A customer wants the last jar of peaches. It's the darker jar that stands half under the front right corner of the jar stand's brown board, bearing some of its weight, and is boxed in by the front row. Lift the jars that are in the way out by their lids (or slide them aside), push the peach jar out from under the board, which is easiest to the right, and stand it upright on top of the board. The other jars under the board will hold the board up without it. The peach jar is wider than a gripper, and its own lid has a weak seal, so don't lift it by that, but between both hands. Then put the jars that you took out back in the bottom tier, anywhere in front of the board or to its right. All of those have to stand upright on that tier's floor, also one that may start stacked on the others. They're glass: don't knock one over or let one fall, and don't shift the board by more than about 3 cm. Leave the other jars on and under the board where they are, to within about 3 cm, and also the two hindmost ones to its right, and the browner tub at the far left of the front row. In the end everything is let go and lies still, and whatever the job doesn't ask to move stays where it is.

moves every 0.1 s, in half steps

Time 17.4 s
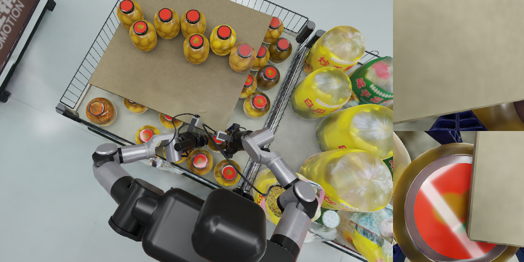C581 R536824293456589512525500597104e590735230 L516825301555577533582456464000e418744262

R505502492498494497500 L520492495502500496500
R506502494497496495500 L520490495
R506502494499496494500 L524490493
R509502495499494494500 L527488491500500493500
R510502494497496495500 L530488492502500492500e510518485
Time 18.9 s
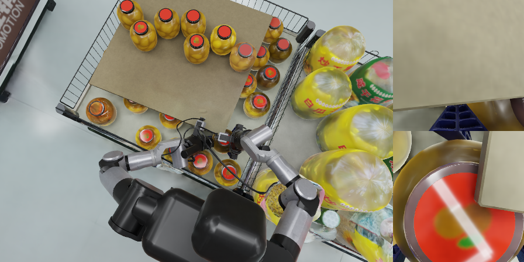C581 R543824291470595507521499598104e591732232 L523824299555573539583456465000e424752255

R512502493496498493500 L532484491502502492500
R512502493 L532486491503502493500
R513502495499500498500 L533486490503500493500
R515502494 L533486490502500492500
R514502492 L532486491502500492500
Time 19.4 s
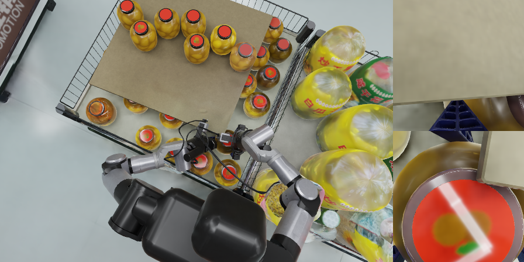C581 R547824290472596506520500598104e592731232 L527823298557571542582455465000e426754253

R515502491 L532486491503500493500
R510502494 L525490492
R510502494 L523492491502500496500
R512502493 L524494493e516516479
R518502492 L524498490502500496500
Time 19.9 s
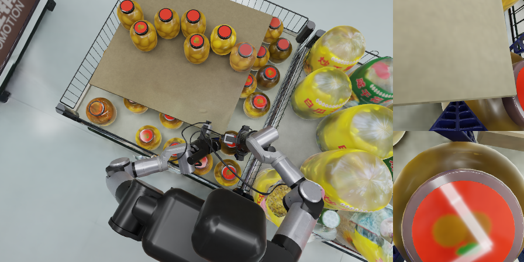C581 R552824289473596506520500598104e595731230 L532822297558569544581455464000e429757249

R523502491 L524500490
R525502492 L523500491
R526500494 L522502494
R523500496 L518502494
R519502496 L515502494
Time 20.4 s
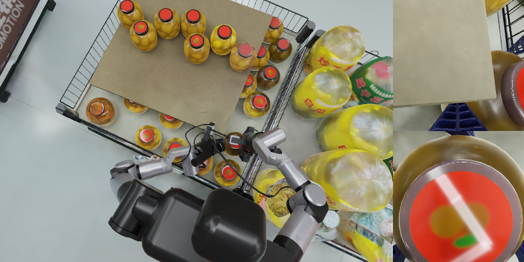C581 R558824287472596506520500598104e598731228 L537822296558568545581454464000e433760247

R511502496 L509502495
R505500497 L505500497
L503500498
L503500498
L503500498
L503500498
hold
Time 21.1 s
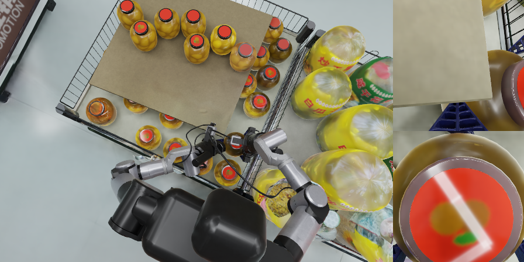C581 R559824287472596506520500598104e598731227 L537822296558568545581454464000e434760247

hold
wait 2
R500508500500502500500 L497500499
R498516501499506498500 L492500498
R496520500502506499500 L492500495
R495520499502506499500 L491502493
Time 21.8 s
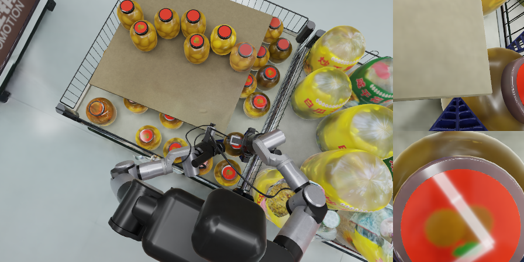C581 R558827287473596507524500597104e597732227 L537822295559568544581454464000e433760247

R493514500 L499500494
R488508503 L506500494
R492504502500500500486 L505500497
R498502501500500500486
R498502501500500500487
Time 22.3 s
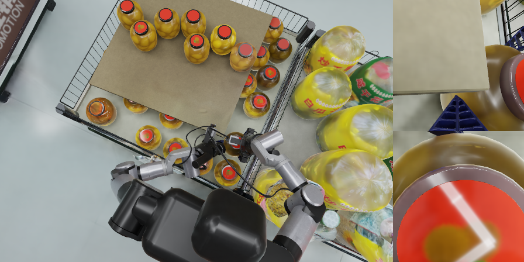C581 R557828287473596507525500597104e596733227 L537822294558568545581454464000e434760246

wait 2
R491498501 L505498497
R485496502 L507496496
R483494503 L509494495
R480492505 L509492495
R481484504 L510484494
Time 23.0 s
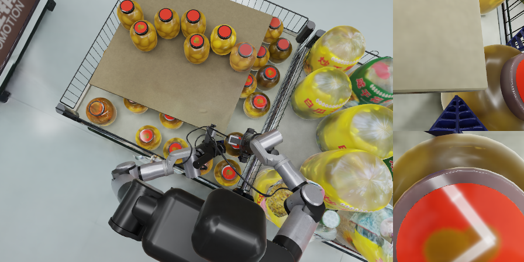C581 R557828286475597506526501596104e596733227 L537822294557569545582455464000e434760246

R483476503 L510476494
R485468506 L514468496
R485464509505498504490 L512466497
R484466512505498504490 L511470498
R481470511503498505490 L511474498
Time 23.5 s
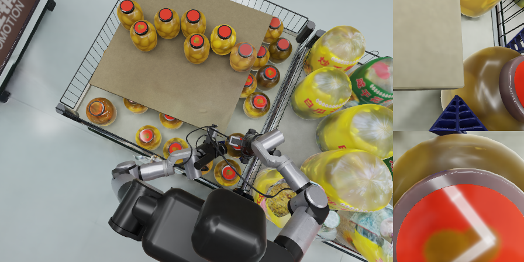C581 R558824285475597506526501597104e599731226 L538817293557569545582455465000e434760246

R479478512503498505490 L509482499
R480484514503498505490 L507488500e502502492
R479486512505498504490 L507490500e502502492
R479488512505498504490 L506492499
R479488512503498505490 L506492499
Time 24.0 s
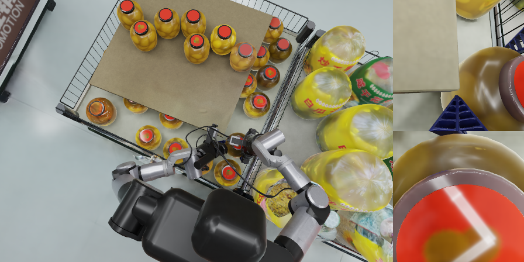C581 R559823285475597506526501597104e600731226 L538816293558568545582455464000e435761246

R478490511503498505490 L506494499
R478488511503498505490 L506494499
R480490510 L506494499
R480490510 L506494499
R480490510 L505494497
R480490510 L505494497
R480490510 L506494499
R480490510 L506494499
R480490510 L506494499
R480490510 L506494499
R486476504 L514480492
R492462498 L521468485
R497434495503500505490 L529438483
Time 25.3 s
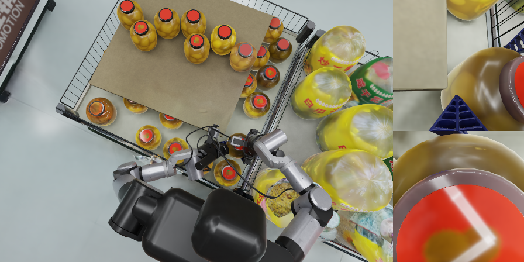C581 R560818284475597505526501596104e602728225 L540812291557569545582455465000e436761246

R498412492503502505490 L528416481501506497500
R492392502505506504490 L523396491500512496500
R483384510505508504490e527434507 L513386499500512496500e515494533
R474380523508508505490e518426519 L506382510502514496500e515490537
R470384525507508503490 L503388512500514496500
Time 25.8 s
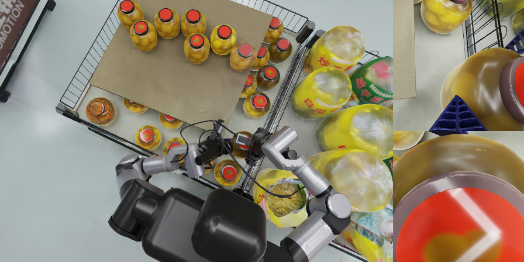C581 R561794282476597507535502594104e609716225 L542787292561569539579455458000e438759254

R454404544506510506490 L485408534501514497500
R439420562507512508490 L471428552502516496500
R421452579508512509490e450464560 L452460568502514496500
R414472591509510511490e437470563 L442482579501514497500
R411488593509508511490 L437502582497512499500
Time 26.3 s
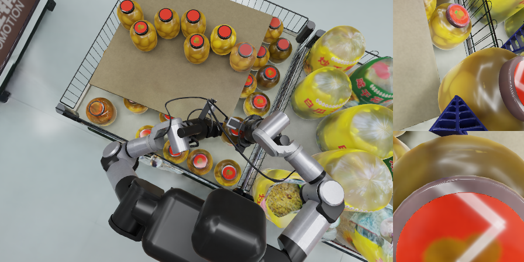C581 R547783297474596512545502589104e599709237 L530775308566568532572455447000e428748266

R411492593510510513490 L437508582498510497500e455468503
R411492593512510512490 L436512580498508497500e468476501
R412490592512510512490 L435512578497508499500
R425492577510508513490 L449516563496508500500
R440494564510506513490 L461518549496506500500
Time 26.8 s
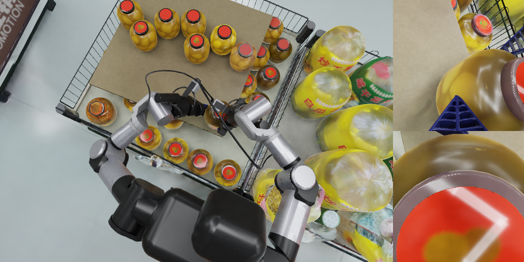C581 R531786315469593518553501585104e581711247 L515778328569567526566454441000e420740268

R458498543508504509490 L478522525
R469500530507502508490 L487524510
R479504519506500506490 L497526499
R481508516505498504490 L500530493
R491508508505498504490e503496501 L498524492
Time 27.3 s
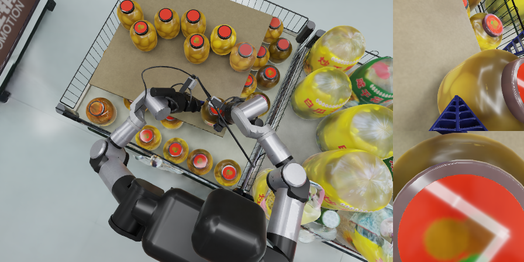C581 R527790319466592520554501584104e575713248 L512783333569567526567455441000e420741268

R499506503505500504490e517496497 L493518497
R506504499503500501514 L499510494
R508502498 L497506495
R511502496 L493502500
R516502495 L487502505
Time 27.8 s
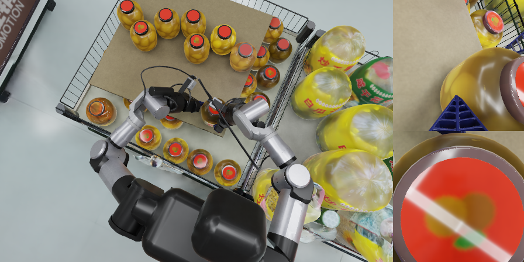C581 R528790318465591522554501584104e578713247 L511784332570567524565453440000e420741268

R512502497 L488504507
R511504498 L490504506
R509504499 L492502502
R510506501 L492502502
R509506499 L492502502
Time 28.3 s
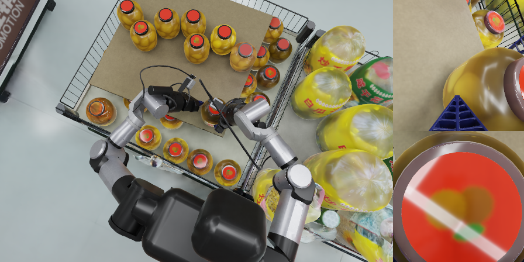C581 R528790318465591522554501584104e579713247 L510784333570567524565453441000e420741268

R509504499 L494502501
R507504500
R504504500
hold
hold
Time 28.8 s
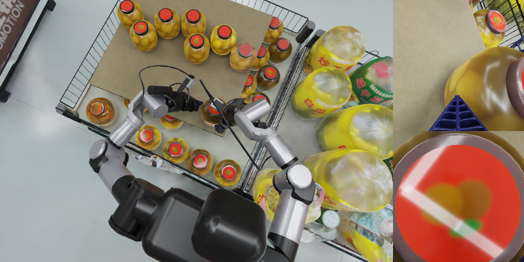C581 R529791318465591522554500584104e580712246 L510785333570568524566453441000e419740268

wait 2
R512498493 L486496508500500500514
R521496485 L473492514500500500506
R527478470 L461472509500500500517
R521460457 L458454499500500500514
R519438447 L459442494503500501528
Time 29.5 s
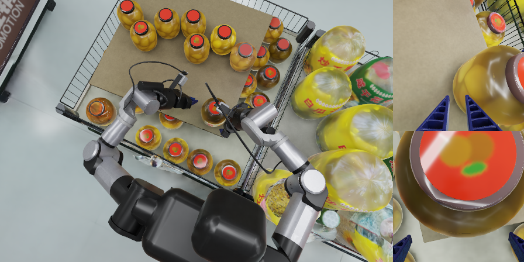C581 R535785311466591522555501583104e590710242 L501778334570568524566453441025e415736267

R516422437 L460440491502500499520
R514424441 L459440490500500500530
R511432447 L459442490501500502521
R508452463 L470452492502500499521
R505464476 L475462494500500500512
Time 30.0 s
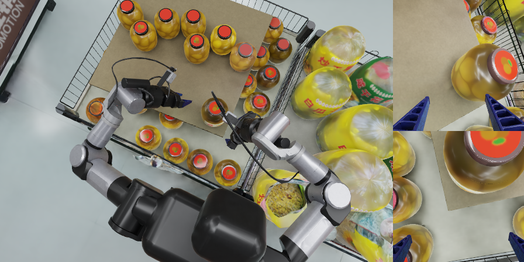C581 R539770298466591522554500584104e602702235 L491764332570568524566453441067e407729265

R500482488 L486480497500500500506
R499492498 L497494499
R497496499
R497496499 L504498500
R497496499 L504498500
R497496499 L504498500
hold
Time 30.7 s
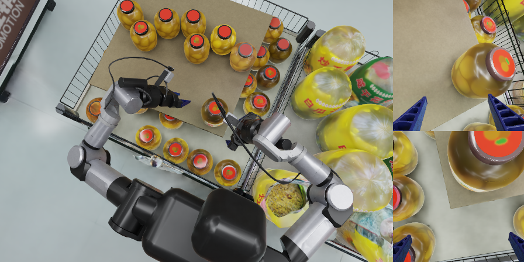C581 R539768297465591522554500584104e603701235 L490762331570568524566453441070e406728264

hold
hold
hold
hold
hold
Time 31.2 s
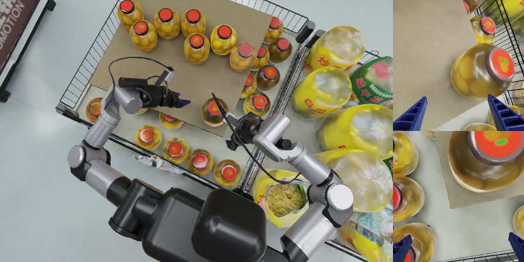C581 R539768297465591522554500584104e603701235 L490762331570567524565453441070e406728264

hold
hold
hold
hold
hold
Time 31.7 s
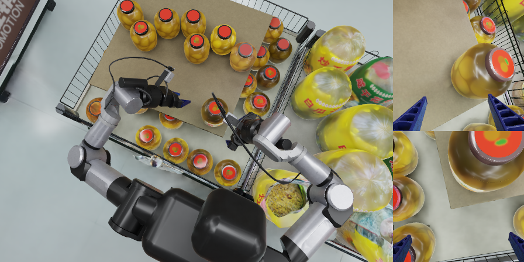C581 R539768297465591522554500584104e603701235 L490762331570567524565453441070e406728264

hold
hold
hold
